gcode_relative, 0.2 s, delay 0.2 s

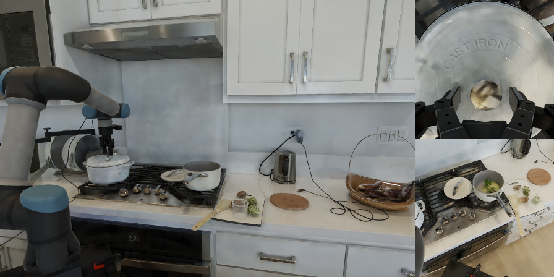R 282 583 207, 1 0 -100, 28 -96 0, 60. Camera 52 -829 512, 54 82 -17, 84 -55 -1

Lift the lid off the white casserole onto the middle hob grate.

G91 G1 X0.1 Y-0.7 Z0.3 A0.0 B0.0 C0.0 S6.8
